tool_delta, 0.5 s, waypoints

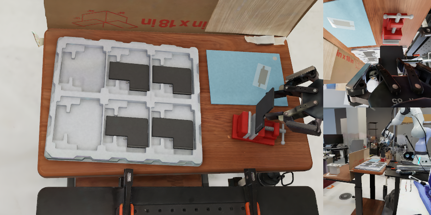R 351 738 343, -74 67 9, -12 1 -99, 43. Camera 851, 15 91 40, 99 -16 0

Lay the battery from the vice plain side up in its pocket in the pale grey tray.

R393531606498568494460
